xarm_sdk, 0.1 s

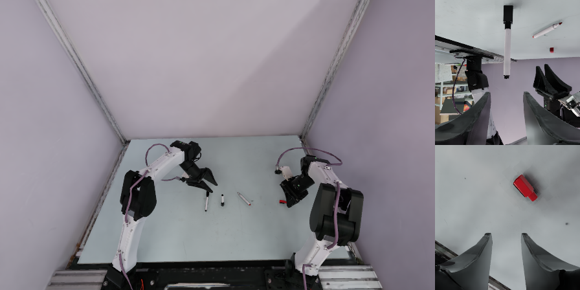R 282 -361 67, 3 34 -94, 58 -77 -26, 34. L 334 -8 125, -32 -52 -79, 87 -50 -2, 35. Camera -86 -54 864, 68 2 -74, -1 -100 -3
right.set_servo_cartesian([281.6, -361.0, 67.1, -164.4, -12.7, 33.1])
right.set_gripper_position(318)
left.set_servo_cartesian([334.0, -7.7, 125.2, -178.3, 37.9, 61.3])
left.set_gripper_position(331)

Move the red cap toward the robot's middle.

right.set_servo_cartesian([293.5, -357.5, 73.6, -167.1, -21.1, 49.5])
right.set_gripper_position(319)
left.set_servo_cartesian([334.1, -7.7, 121.0, -177.8, 37.7, 61.5])
left.set_gripper_position(335)
